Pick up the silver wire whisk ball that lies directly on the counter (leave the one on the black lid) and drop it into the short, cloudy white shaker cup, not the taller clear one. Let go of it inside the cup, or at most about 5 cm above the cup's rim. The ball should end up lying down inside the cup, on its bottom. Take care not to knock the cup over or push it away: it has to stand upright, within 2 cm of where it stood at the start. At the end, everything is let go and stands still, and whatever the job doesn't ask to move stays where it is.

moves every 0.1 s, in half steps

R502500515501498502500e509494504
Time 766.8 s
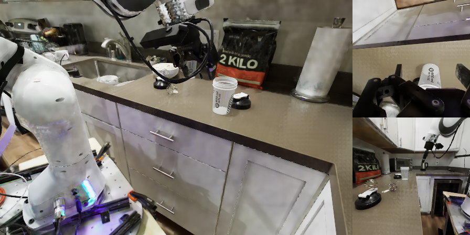C530 R521545380537592508431521569088e390469324

R502502556498490505500e537478513
R501504619499480510500e575458531
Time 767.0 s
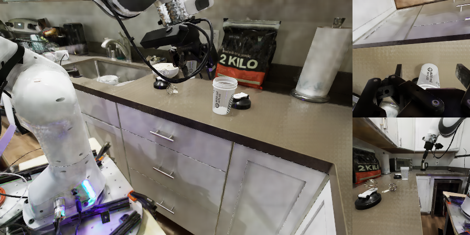C530 R520546383536593509430521568088e391468324

R492512693498468517500e617438556
R474528756498460524500e652428586
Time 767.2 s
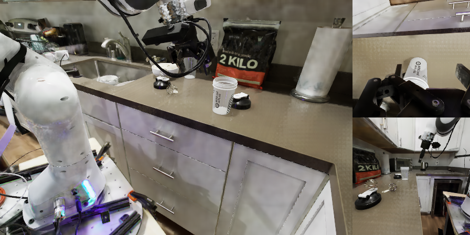C530 R518546397532594512424518562088e397465326

R482528701497468520500e627442578
R462544721495464524500e634448603
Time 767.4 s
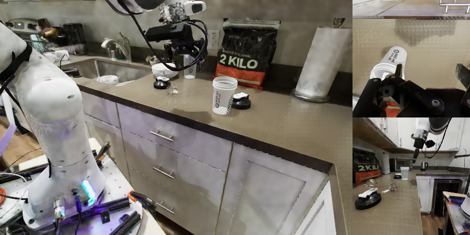C530 R515548414526596514417515555088e407461332

R436556736496462525500e631462619
R403564755498458529500e627472631
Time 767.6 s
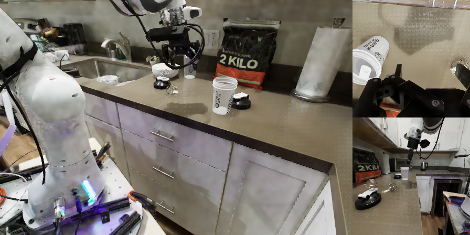C530 R509552430519597515412510547088e415458338

R425552692498468522500e595484603
R428550660499474519500e577494596
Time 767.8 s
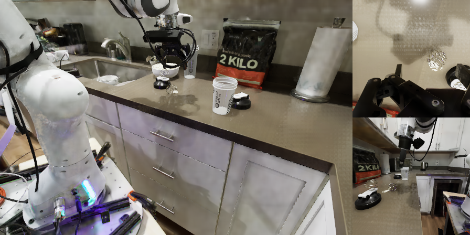C530 R501557446512598516408505539088e422456346

R452536610500482516500e555498572
R471518571501488511500e533500546
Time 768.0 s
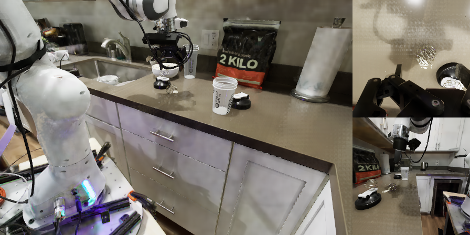C530 R497560453508598515406502535088e425456351

R488506539501492506500
R498498517
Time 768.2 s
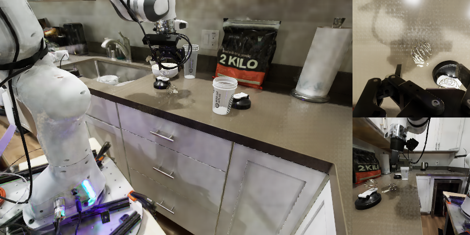C530 R496561456507599515406501534088e427456353

R500496509
R498496505
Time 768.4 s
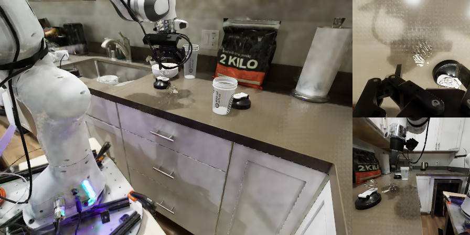C530 R496560456507599516406501534088e427456354

R498496504
R498498504
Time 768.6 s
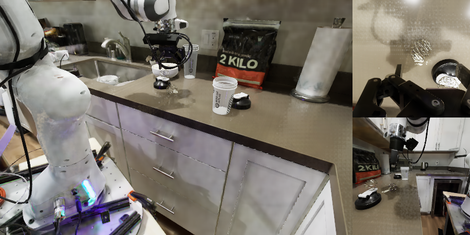C530 R496560457506598516406501533088e427456354

hold
hold
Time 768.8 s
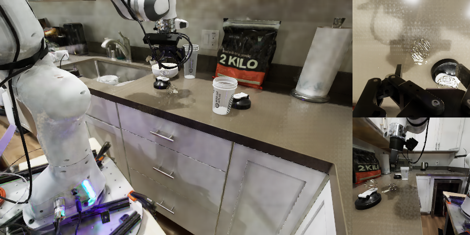C530 R496560457506598517405500532088e427456354

hold
hold
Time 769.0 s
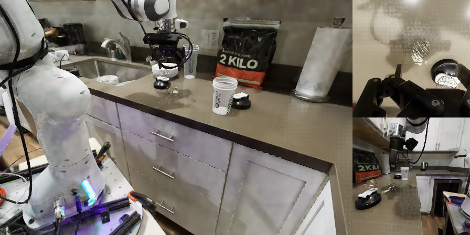C530 R496560457506598516405500532088e427456354

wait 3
R504520502502500499500e506500506
R507564508506500499500e517502522
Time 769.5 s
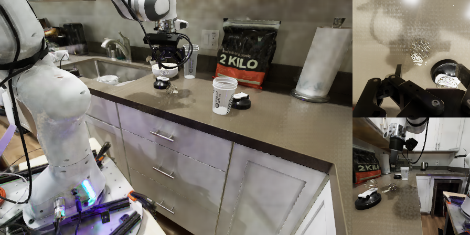C530 R496561457505599516405500532088e428457355

R510606510510500497500e531504538
R510616506511500496500e533506541
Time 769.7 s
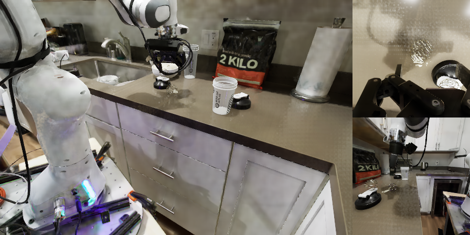C530 R496567458505598519405499532088e430457357

R506588499507500496500e523504528
R504548495504500495500
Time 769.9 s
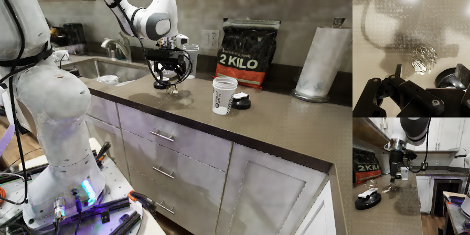C530 R497576458505598519405499532088e432457360

R503512498504500495500
R503496498506500494500
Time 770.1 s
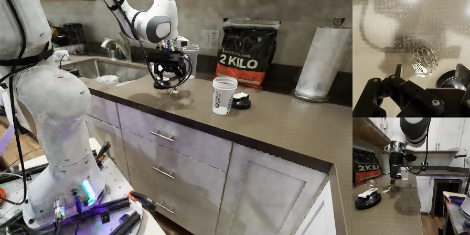C530 R497577458505598519405499532088e433458361

R501494497506500494500
R500494496504500495500
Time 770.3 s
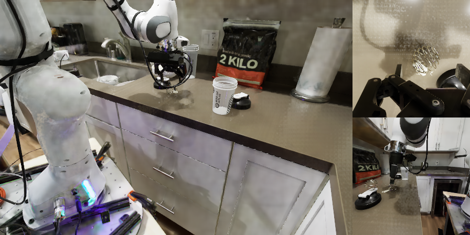C530 R498576459506598520405499532088e433458361

R498496492
R496496493
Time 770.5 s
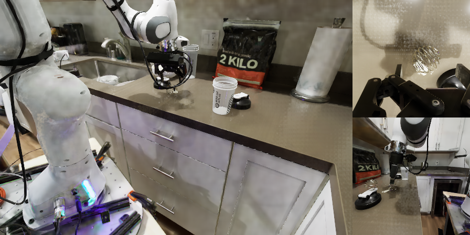C530 R498576459507598521405500532088e433457361

R496496493
R497498495
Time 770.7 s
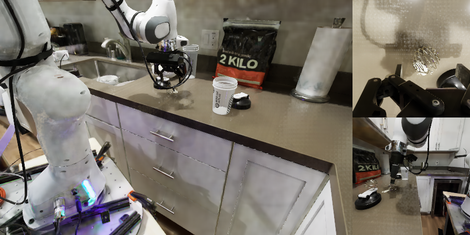C530 R497576458507598521405500532088e432457360

hold
hold
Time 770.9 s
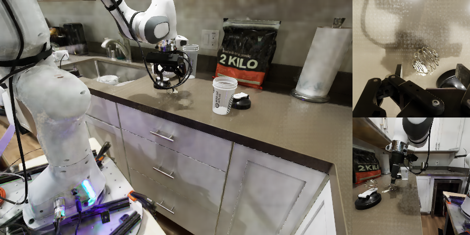C530 R497576458507597521405500532088e432457360

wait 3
R502518508
R504534511
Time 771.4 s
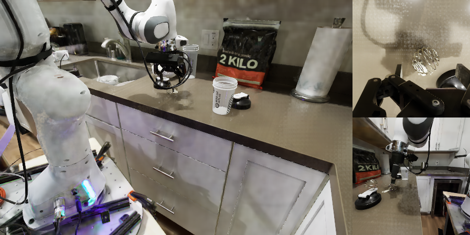C530 R497576458507597521405500532088e432457360

R504536511
R505544513
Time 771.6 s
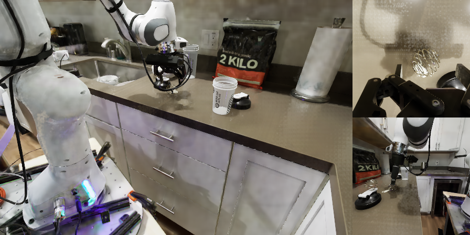C530 R497578458508597521405500532088e433457361

R506546515
R506544515
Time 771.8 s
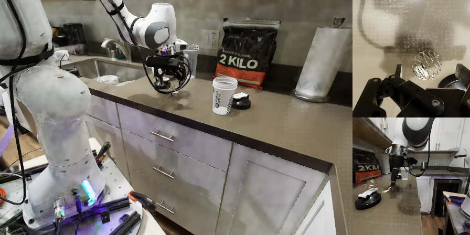C530 R497581458508597521405500532088e434458362

R503534514
R503530514
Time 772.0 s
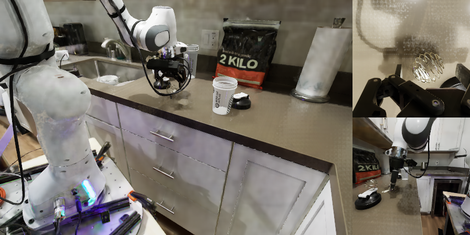C530 R497583459508597521405500532088e435458364

R503526514
R505526513
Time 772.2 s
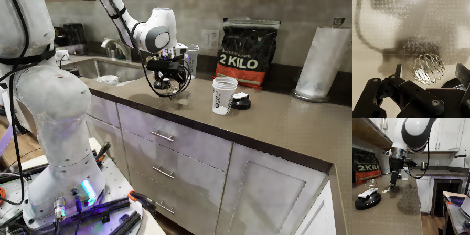C530 R497584459508597521405501532088e436458365

R505526513
R505526513
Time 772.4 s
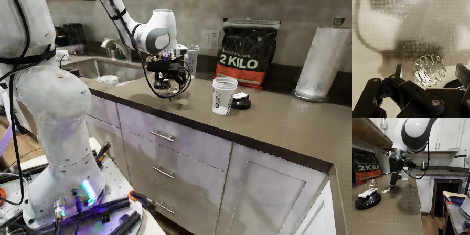C530 R498585459508597521405501532088e436459365

R503528514
R503522514501500502460
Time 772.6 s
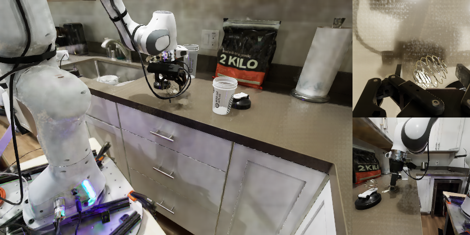C530 R498587459508597521405501532087e437459366

R502518512501500502460
R502514512501500502460
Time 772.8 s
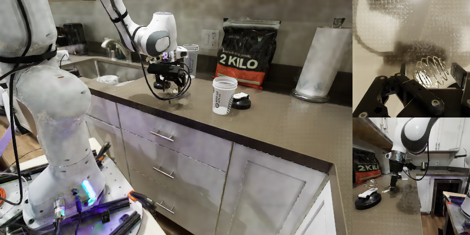C530 R498587460508597521405501532071e437459367

R501510511499500503460
R501510511499500503460
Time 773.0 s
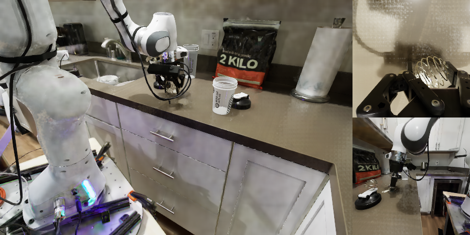C530 R498587460508597521405501532052e437459367

R501508511499500503460
R501508511499500503460
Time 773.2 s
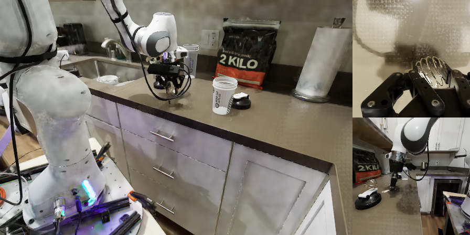C530 R498588460508597522405500532042e438459367

R501508511499500503460
R499506507498500501460
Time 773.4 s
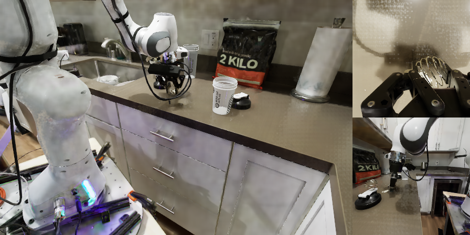C530 R498588461507597522405500532042e438459368

R499506503498500501460
R497504499
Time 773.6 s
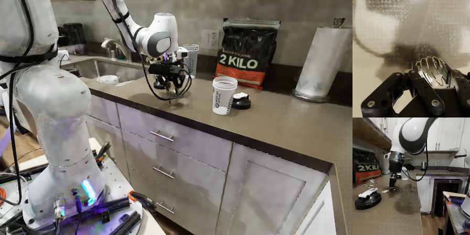C530 R498588461507597522405500532042e438460368

R496504498
R496502498
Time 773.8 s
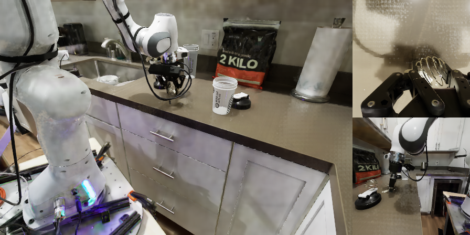C530 R498588461507597522405500532042e438460369

R496502498
R496502498
R498502497
R498502497
R498502497
R498502497
R500502496
R500502496
R500502496
R500502496
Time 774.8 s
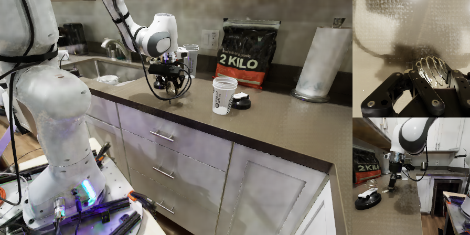C530 R498588461507597521405500532042e438460369

R500502496
hold
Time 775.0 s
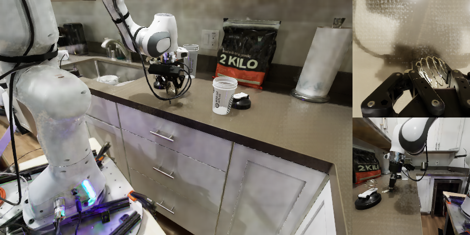C530 R498588461507597521405500532042e438460369

hold
hold
R499474487
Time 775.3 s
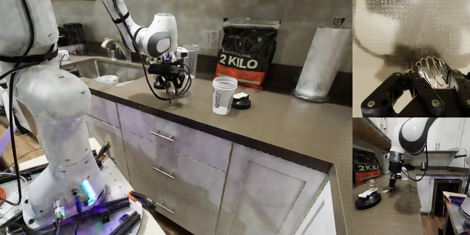C530 R498588461507598521405500532042e438460368

R499448478
R508404466500504500490
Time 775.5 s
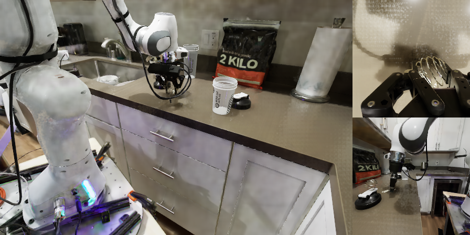C530 R497587460506598519405499532042e437459367

R520364461503506498490
R541334454504512495490
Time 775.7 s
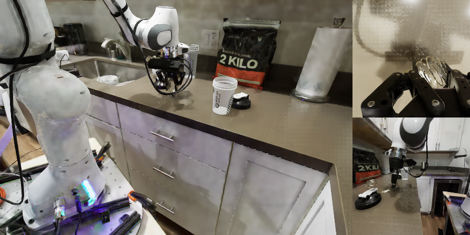C530 R498581457505598518406499534042e435458363

R536362466506510494490
R545362461504512495490
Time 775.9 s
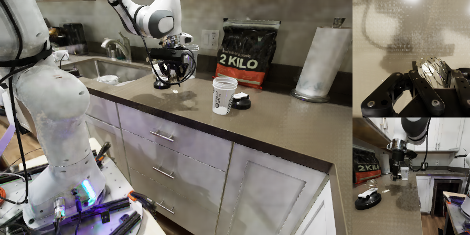C530 R501571454506598518407499536042e431457357

R559374453502514496490
R579370444502518499490
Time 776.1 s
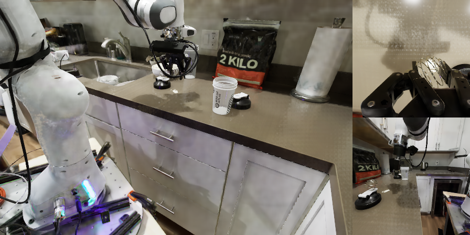C530 R505564450506598516408499540042e429457354

R588384444503518498490
R587400446503516498490
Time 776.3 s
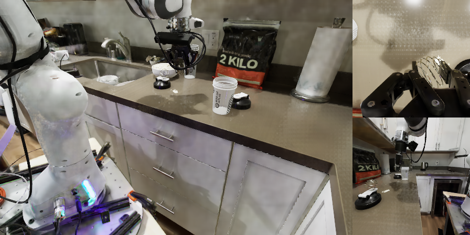C530 R511557445507599516411499545042e428456352

R581418452502514496490
R558440469502508496490
